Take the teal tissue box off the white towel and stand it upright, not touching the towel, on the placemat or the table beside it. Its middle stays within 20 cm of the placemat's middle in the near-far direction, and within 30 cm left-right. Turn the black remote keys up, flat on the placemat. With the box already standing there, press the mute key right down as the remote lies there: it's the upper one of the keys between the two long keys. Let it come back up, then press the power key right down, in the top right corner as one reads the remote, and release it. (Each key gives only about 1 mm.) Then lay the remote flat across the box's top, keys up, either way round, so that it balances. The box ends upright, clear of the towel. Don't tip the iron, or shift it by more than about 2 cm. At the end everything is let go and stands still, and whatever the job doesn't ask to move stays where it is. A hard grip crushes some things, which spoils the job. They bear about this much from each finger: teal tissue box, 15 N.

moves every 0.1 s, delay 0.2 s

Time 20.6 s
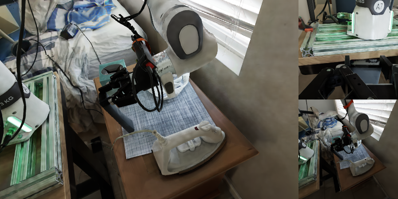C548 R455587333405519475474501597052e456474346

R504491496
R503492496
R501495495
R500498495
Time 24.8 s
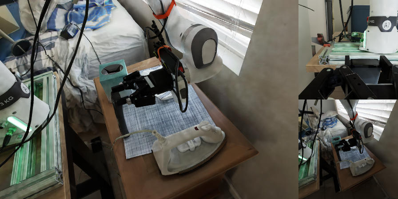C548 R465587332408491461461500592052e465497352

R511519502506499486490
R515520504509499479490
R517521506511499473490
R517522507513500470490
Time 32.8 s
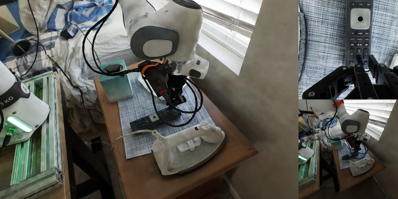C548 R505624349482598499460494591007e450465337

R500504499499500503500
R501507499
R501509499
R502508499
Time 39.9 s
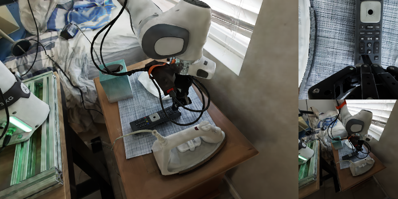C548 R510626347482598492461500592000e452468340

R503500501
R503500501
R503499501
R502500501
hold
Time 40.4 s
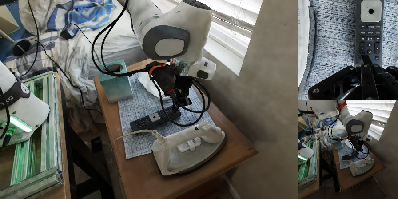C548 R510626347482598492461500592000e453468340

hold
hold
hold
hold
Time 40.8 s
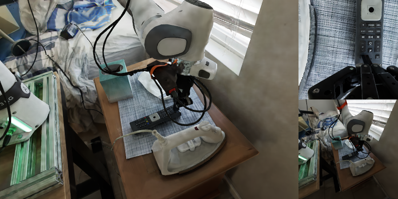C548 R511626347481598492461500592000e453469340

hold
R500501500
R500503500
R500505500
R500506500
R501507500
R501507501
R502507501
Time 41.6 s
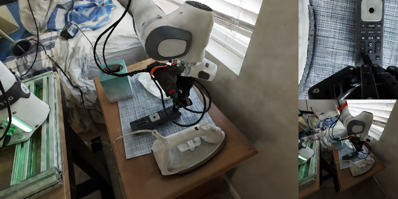C548 R510627347480598492461500592000e454469341

R502507501
R501507500
R500507500
R500507500
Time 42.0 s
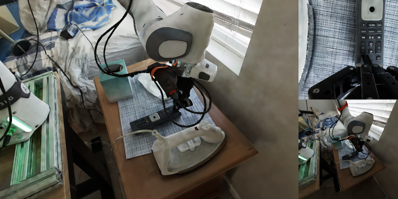C548 R510628347480598492461500592000e454470341

R500507500
R500507500
R500507500
R500506500
R500506500
R500506500
R500506500
R500506500
R500506500
R500506500
R500497500
R500487500
R500481500
R500475500
R486476496501500496540
R472477493503500493540
R460480489504500490540
R456482487504500490540
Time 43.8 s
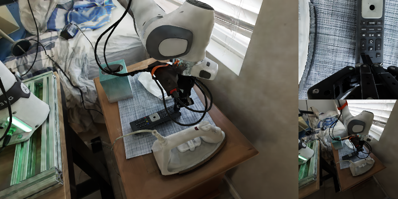C548 R509626347484598493461501592015e452467340

R458481487504499491540
R469480490503499493540
R475479492503499494535
R479480492503499494527
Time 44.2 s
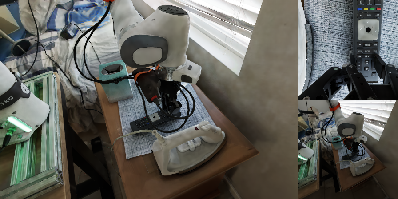C548 R500627344491599495461501592044e449464339

R481481492503499494518
R482482492502499495509
R483483492502499496500
R485483493502498496500
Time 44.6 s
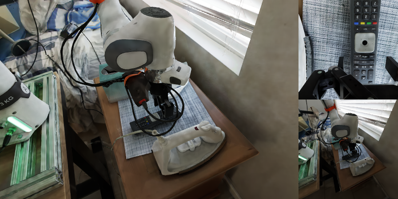C548 R496626343495600498462501593071e447461338

R486483493502498496500
R487483493502498496500
R489483493502498496500
R492483494501498497500
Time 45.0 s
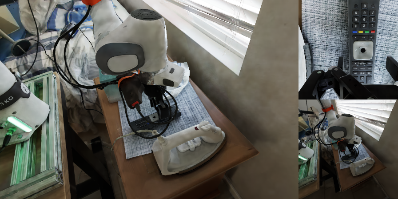C548 R493626343497600499463500593071e447461337

R494484495501498498500
R495484495501498498500
R496484495501498498500
R496484495501498498500
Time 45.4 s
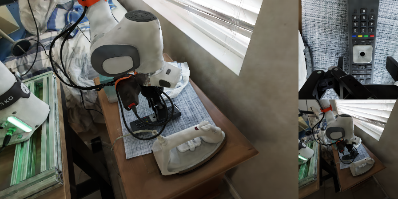C548 R492625342498600499463500593071e446460336

R496485496
R498488498
R499492501
R500497503
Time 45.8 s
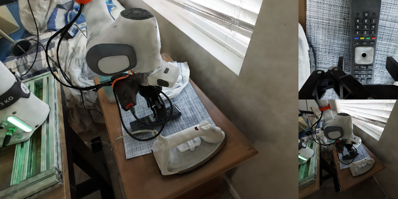C548 R491622341500600499461500592071e444458336

R501500503
R501503502
R501503500
R501503499
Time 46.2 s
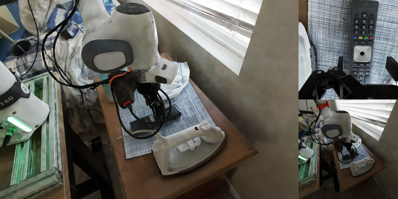C548 R491621341500600500461500592071e443457335

R501503499
R501503500
R501503500
R501503501
R501503501
R502515501
R502526501
R504532501
R504534500
R505529499
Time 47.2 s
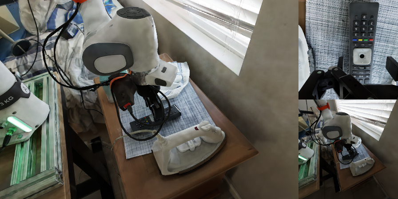C548 R490626342500600501461499592071e446460335

R506523499
R507514498
R507508497
R507503497498500499460
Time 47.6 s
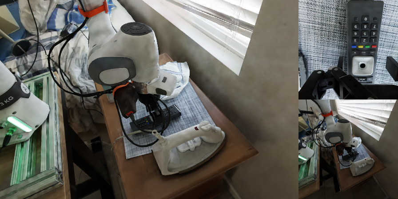C548 R489632342499600501461498592071e451465336

R506501497498500499460
R505500497498500499460
R504501497498500499460
R503501498499500499460
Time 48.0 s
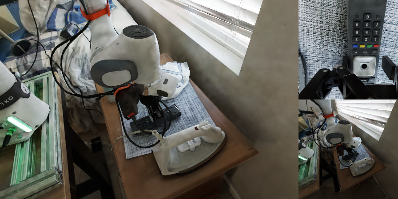C548 R490633342499600501461499592050e452466336

R502501499499500499460
R501501500499500499460
R501501500500501500460
hold
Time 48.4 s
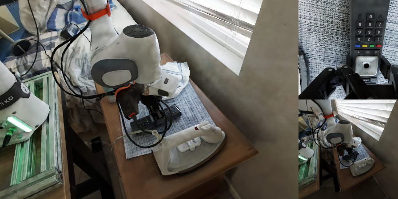C548 R491633341500600500460500592048e452466337

hold
hold
hold
R500493500
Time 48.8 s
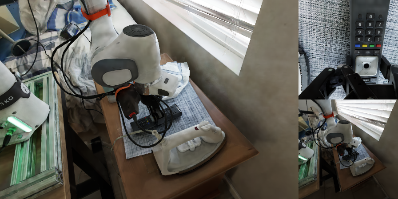C548 R491633341500600499461501592048e452466338

R499486500
R497474503
R494462506
R489443511
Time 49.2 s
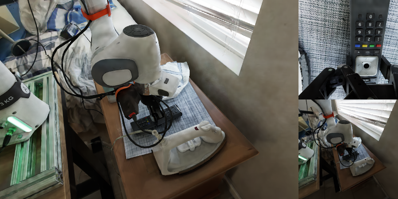C548 R492632341501600499461501592048e450465337

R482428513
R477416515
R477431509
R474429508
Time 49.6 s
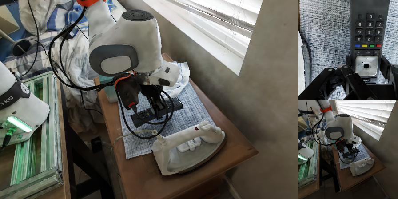C548 R492618346501600500461500592046e440456337

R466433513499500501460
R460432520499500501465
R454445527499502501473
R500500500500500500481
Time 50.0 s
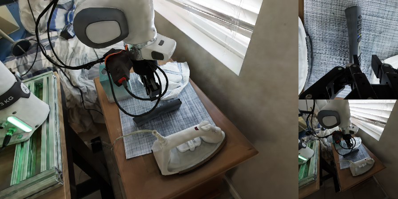C548 R488601352501600501462500593014e426445337

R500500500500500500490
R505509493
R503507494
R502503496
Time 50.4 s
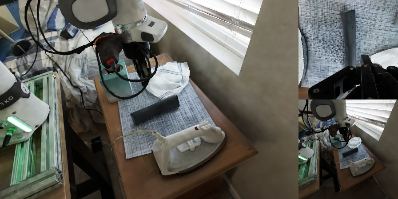C548 R487599354501600501464499593000e420442337

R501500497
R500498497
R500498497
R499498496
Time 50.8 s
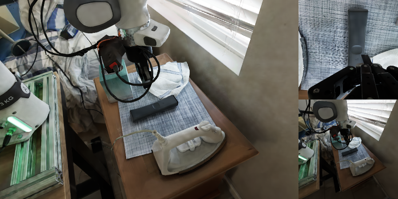C548 R487600354500600501464499593000e422443337

R491508493499498500540
R482519490499498500540
R473529489499499500540
R467536488500500501540
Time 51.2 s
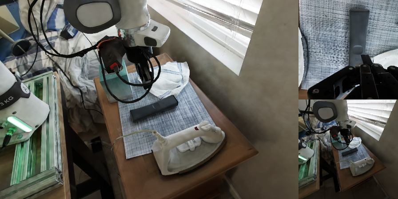C548 R486602352501600501462500593015e424444337

R466536490500501501540
R470532493500502501540
R475527495499502500535
R482518499499502500527
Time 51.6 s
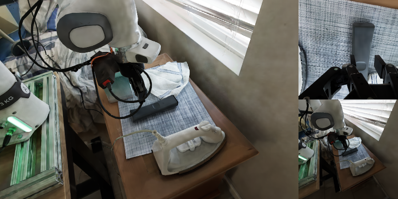C548 R477612348500600501461499592049e430447337

R485514500499502500518
R487511500499502500509
R487510499
R487509499
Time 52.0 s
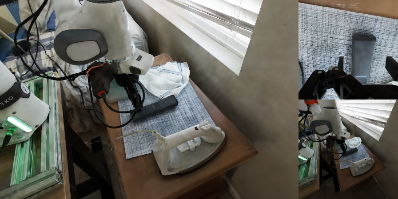C548 R474617347500600500462500592071e434450339

R487508499
R488508499
R488508499
R489507499
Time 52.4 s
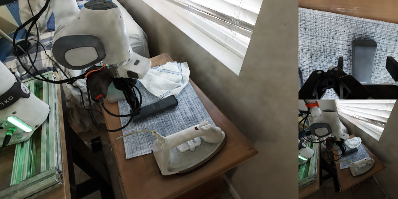C548 R472619346500600500462500592071e436452340

R490505500
R492503500
R494501501
R494500501
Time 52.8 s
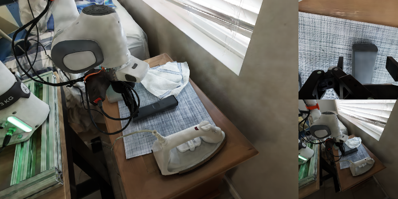C548 R471621346500600500462500592071e438453340

R495499501
R495499501
R495499501
R496499501
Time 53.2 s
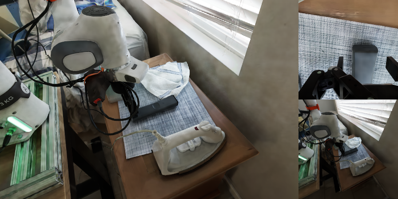C548 R470621346500600500462500593071e438453340

R498499501
hold
hold
hold
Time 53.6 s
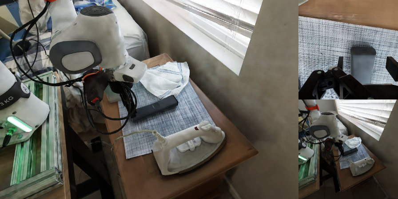C548 R469621346500600500463500593071e438453341

hold
R500512502
R499525503501501500500
R498533503
R499538502
R502536502
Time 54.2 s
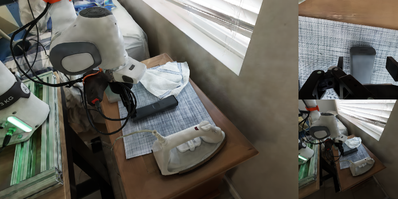C548 R468624346501600500464500593071e442457342

R505532502
R506523502
R505516502
R505510502500501500460
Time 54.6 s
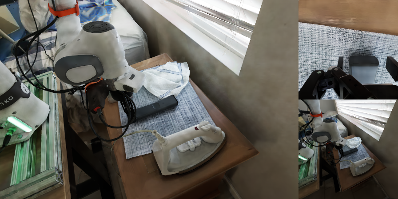C548 R468631346500600501464499593071e447462344

R505507502500501500460
R504506502500501500460
R504506501500501500460
R503506501499500500460
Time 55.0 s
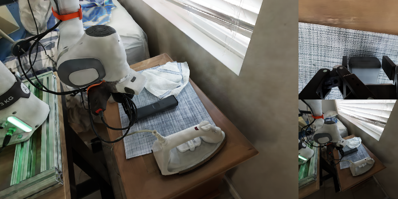C548 R468632347500600501464499593052e449464344

R502506501499500500460
R502506501500500501460
R502506501
R501506500
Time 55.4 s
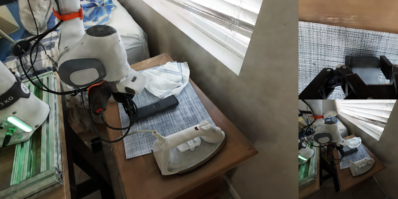C548 R469632347500600500464500593052e448463344

R501505500
R501505500
R501499500
R501492500
R500479500497500509490
R500465499494500517490
R499452497491500523490
R499442496491500525490
R497439493491500525490
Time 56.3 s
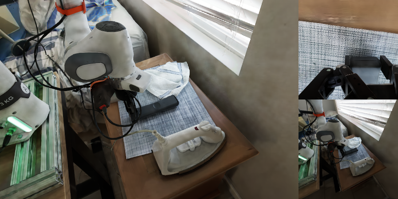C548 R469627347484599494464500593052e443458343

R496440492491500526490
R495444490491499526490
R496448490492498527490
R497452490492498527490
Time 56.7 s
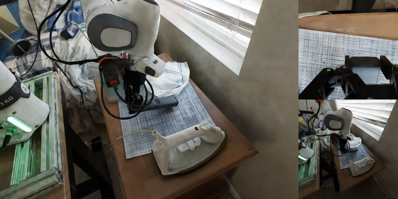C548 R469613345463591484465502594052e436452342

R498455490493499527490
R498459490492499528490
R499464491492499529490
R500468491492498529490
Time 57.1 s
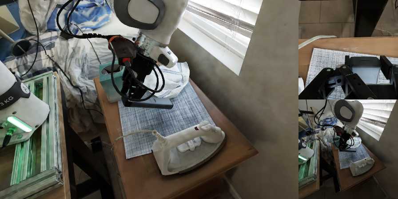C548 R468600342441577475464503593052e437453342

R501471491492498529490
R502474490491498529490
R503476489491498529490
R505478487490498529490
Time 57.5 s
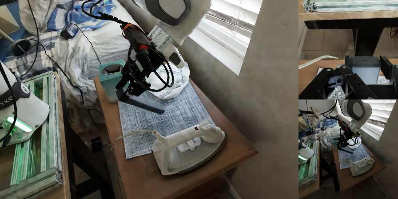C548 R466590340421553468463501593052e446462345

R506480486490497529490
R507485486489498530490
R507489487489498530490
R508492488489498530490
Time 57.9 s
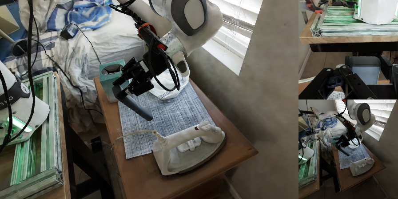C548 R466586337411526463462501593052e456476348

R509493489489498529490
R510496491490499529490
R510498493490499529490
R511505495493500521490
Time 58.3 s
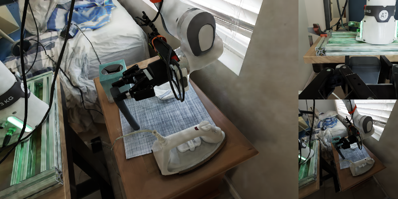C548 R465586335408497461461501592052e463494351

R511512496496500514490
R511513497498500507490
R511517497
R512518497505500492490
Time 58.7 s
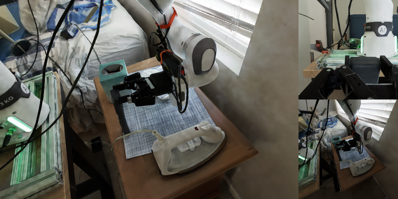C548 R466587335410480462461501592052e466506352

R513520497509499484490
R515520498512499476490
R515521499514499471490
R514521500516500468490
